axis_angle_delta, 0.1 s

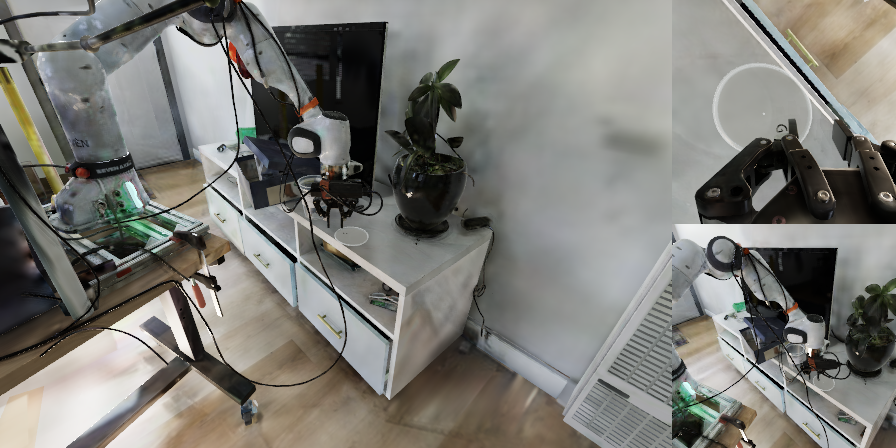R 407 -429 253, 0 0 -100, -47 88 -1, 39. Camera -329 -909 772, 72 47 -51, 54 -84 0

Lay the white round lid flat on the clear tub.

position: 0.5 0.4 -2.2; rotation: 0.02 0.02 -1.00 6.7; gripper: 3.9
